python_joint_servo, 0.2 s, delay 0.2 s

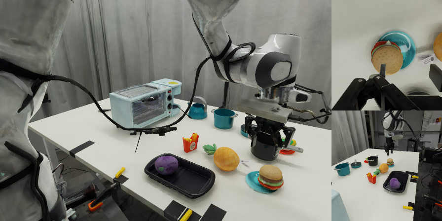R joints -22 29 8 -108 -6 137 -11, 617 -154 140, 0 -1 -100, -1 100 -1, 67. Camera 40 -375 494, 58 73 -37, 78 -63 -2
arm.servo_j([-0.379, 0.504, 0.143, -1.885, -0.098, 2.393, -0.189])
arm.gripper.move(0.067)

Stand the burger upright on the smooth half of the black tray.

arm.servo_j([-0.389, 0.598, 0.132, -1.790, -0.101, 2.388, -0.205])
arm.gripper.move(0.088)
